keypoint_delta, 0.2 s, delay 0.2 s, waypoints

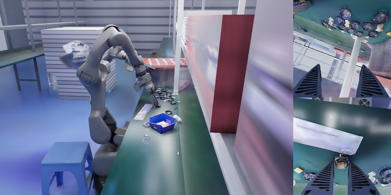R 73 601 1509, 42 91 -1, 2 0 100, 45. L 59 400 1763, 92 37 -10, -3 33 94, 119. Camera 625, 0 34 94, 100 0 0

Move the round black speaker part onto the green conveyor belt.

R565470492500501504500501495
